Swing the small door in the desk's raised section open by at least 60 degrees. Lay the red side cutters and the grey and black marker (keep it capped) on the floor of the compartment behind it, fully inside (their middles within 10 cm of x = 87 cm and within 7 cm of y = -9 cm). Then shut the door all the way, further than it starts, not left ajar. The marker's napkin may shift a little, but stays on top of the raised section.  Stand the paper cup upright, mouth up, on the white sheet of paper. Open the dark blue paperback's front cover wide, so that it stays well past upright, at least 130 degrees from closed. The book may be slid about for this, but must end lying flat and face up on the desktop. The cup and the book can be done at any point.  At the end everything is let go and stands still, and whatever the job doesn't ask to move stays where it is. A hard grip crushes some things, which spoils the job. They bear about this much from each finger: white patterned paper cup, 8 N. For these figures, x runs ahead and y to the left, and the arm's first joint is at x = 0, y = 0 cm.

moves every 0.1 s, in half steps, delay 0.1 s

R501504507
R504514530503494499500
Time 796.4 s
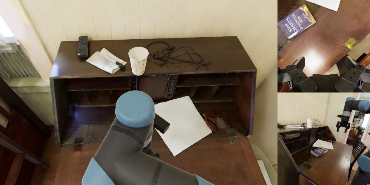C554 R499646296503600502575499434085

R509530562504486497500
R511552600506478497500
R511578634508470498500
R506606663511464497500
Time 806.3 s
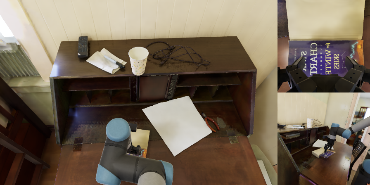C554 R484701318502600508598500483085

R504462525
R503476515
R501484510
R501490507
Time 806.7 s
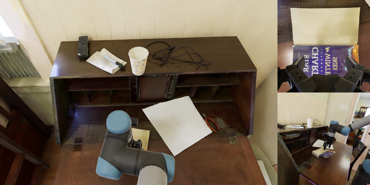C554 R484697320501600508598500483085

R502492505
R502492505
R501494503
hold
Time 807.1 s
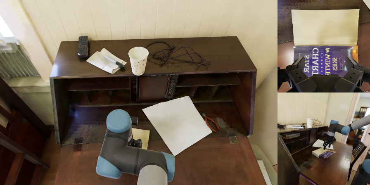C554 R484696321501600508598500482085

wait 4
R503504504
R505504519504498500500
R511508543511498501500
R518510571520498502500
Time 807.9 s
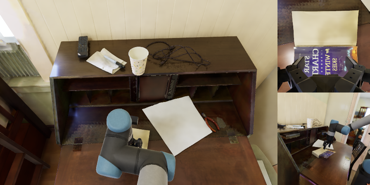C554 R485696322501600509598500483085

R526510601529498502500
R536512625537496502500
R543512645543496501500
R553512657548494499500
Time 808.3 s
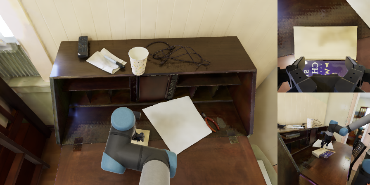C554 R488697334500598522599503484085

R560510664553492499500
R565508664557492497500
R570506660557490495500
R573504650558490493500
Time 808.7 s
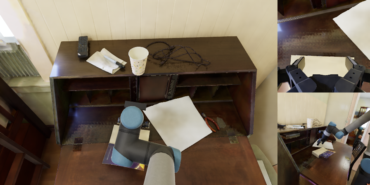C554 R495698354500590543599506488085

R571502635558490491500
R569502618554490489500
R565500602550492489500
R558500585545492488500
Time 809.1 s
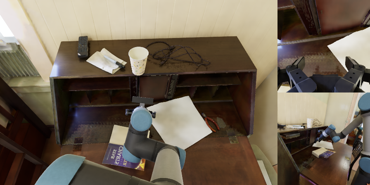C554 R504698370501578563600505493085

R550500567539492487500
R541500550531494490500
R529502534523496492500
R518502521515496494500
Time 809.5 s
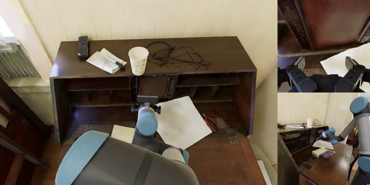C554 R510698378502566575600501496085

R511504513508498498500
R505504507
R503504504
R501504503
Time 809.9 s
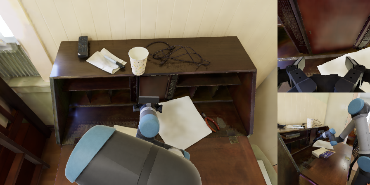C554 R511698379502564577600500497085

hold
hold
hold
hold
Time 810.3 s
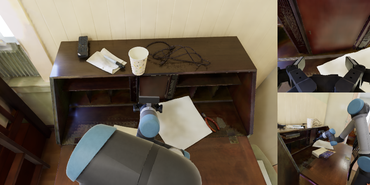C554 R511698380502564577600500497085

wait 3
R497504510
R496510520
R495514529
R493518537
R494518536
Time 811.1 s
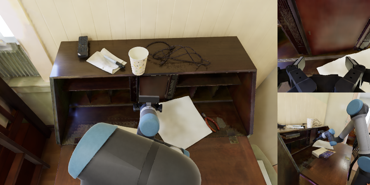C554 R511699382502564577600500497085

R492520539
R492520539
R491522541500498500500
R492522544
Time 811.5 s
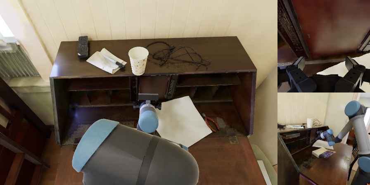C554 R510702387502564577600500497085

R492520539
R494516536
R495514534
R496512532
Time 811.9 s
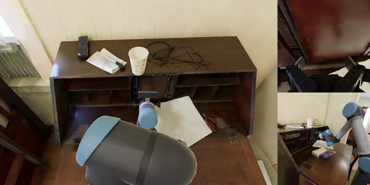C554 R510704391502564577600500498085

R496510532
R501508523
R506506517
R510504510
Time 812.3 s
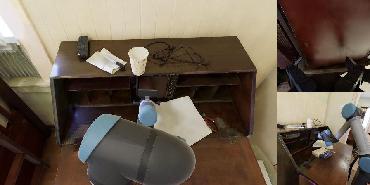C554 R510705395502564577600500498085

R513502505
R515502494
R513500484
R514500475
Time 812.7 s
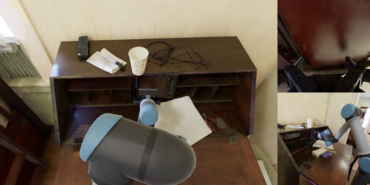C554 R511705395501564577600500499085

R516500468
R517500461
R519500458
R520500456
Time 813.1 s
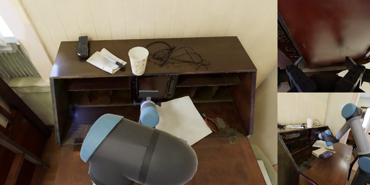C554 R511705392501564577600500499085

R522500455
R524500456
R525500454
R516500463
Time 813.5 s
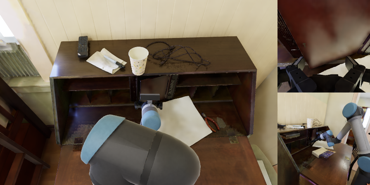C554 R513705387500564577600501499085

R507500472
R496500482
R487500491
R484498507
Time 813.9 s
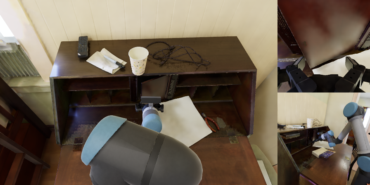C554 R513705384501564577600500498085

R484498521
R487498523
R492500530
R498500533
